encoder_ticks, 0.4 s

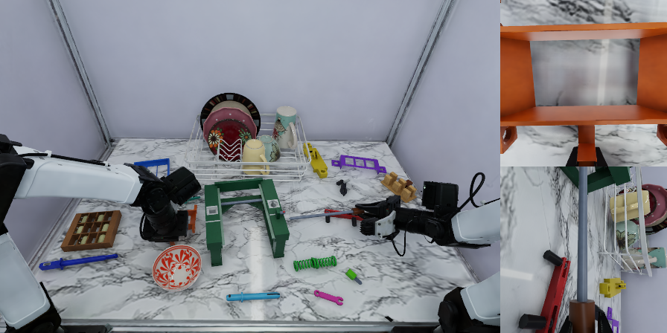R joints -7 84 19 25 -50 -103, 305 -305 82, 58 70 -41, 50 9 86, 18. L joints -44 97 56 -40 -10 -47, 247 206 39, 23 2 -97, 7 -100 -1, 12. Camera -186 11 652, 77 -1 -64, 0 -100 2
1973,3005,2267,2334,1484,876,18,1550,3155,2680,1597,1938,1516,12

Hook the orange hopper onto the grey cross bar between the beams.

1973,3005,2267,2334,1484,876,0,1496,3013,2816,1304,1921,1452,0
